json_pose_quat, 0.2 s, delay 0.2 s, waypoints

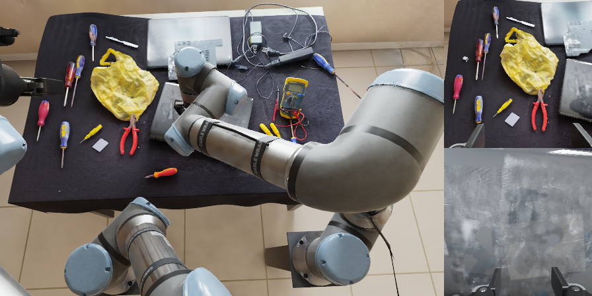R 459 49 75, 0 0 -100, -14 -99 0, 56. L 373 366 414, 47 0 -89, -1 -100 -1, 88. Camera 23 -15 953, 35 -1 -94, -4 -100 0
{"right": {"position": [0.459, 0.049, 0.075], "rotation": [0.002, -0.997, 0.072, 0.000], "gripper": 0.056}, "left": {"position": [0.373, 0.366, 0.414], "rotation": [0.002, -0.971, 0.008, -0.240], "gripper": 0.088}}

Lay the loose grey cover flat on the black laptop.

{"right": {"position": [0.542, 0.065, 0.086], "rotation": [0.002, -0.995, -0.098, -0.001]}}
